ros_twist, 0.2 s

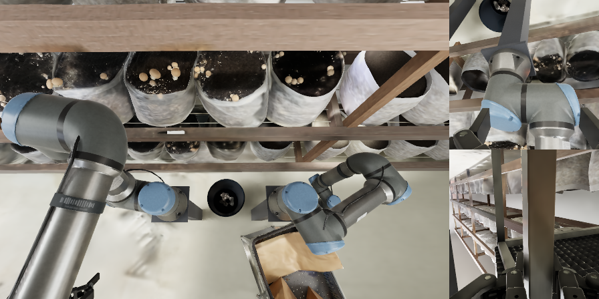R -112 -400 556, -55 84 0, -84 -55 1, 27. L -211 406 1270, 54 -21 -81, 26 96 -7, 87. Camera -103 13 1931, 35 0 -94, -1 -100 0

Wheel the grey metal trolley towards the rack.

right_twist: {linear: {x: 0.006, y: 0.008, z: -0.003}, angular: {x: 0.00, y: -0.02, z: 0.06}}
right_gripper: {position: 0.007}
left_twist: {linear: {x: 0.000, y: 0.000, z: 0.000}, angular: {x: 0.00, y: 0.00, z: 0.00}}
left_gripper: {position: 0.088}
